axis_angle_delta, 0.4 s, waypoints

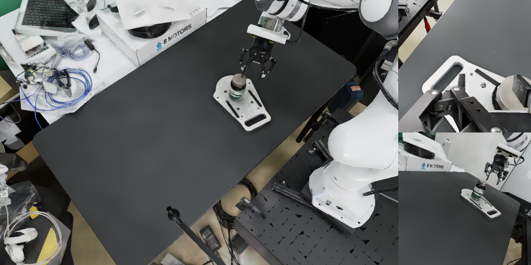R 457 -96 163, -27 70 -67, 93 36 0, 56. Camera 118 527 1034, 32 -33 -89, -71 -70 0

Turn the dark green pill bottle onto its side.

position: 3.1 -1.1 0.1; rotation: 0.69 0.20 -0.69 11.4; gripper: 5.7
